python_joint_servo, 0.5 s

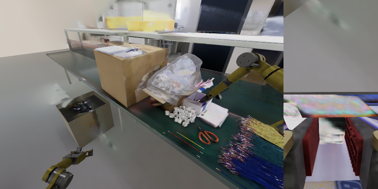R joints -18 64 -137 57 67 -82 -21, 699 -410 71, 34 33 -88, -67 74 2, 22. L joints -79 -90 105 -100 19 44 -23, 569 423 -274, 74 1 -67, 2 -100 1, 83. Torso joints 27. Base. Camera 52 -2 533, 85 0 -53, 0 -100 -1
right.servo_j([-0.318, 1.125, -2.388, 0.991, 1.172, -1.430, -0.374])
right.gripper.move(0.022)
left.servo_j([-1.386, -1.574, 1.832, -1.750, 0.336, 0.770, -0.405])
left.gripper.move(0.083)
torso.move(0.027)
base.move(0.000, 0.000, 0.000)

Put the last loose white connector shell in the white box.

right.servo_j([-0.250, 1.227, -2.402, 0.778, 1.163, -1.457, -0.459])
right.gripper.move(0.035)
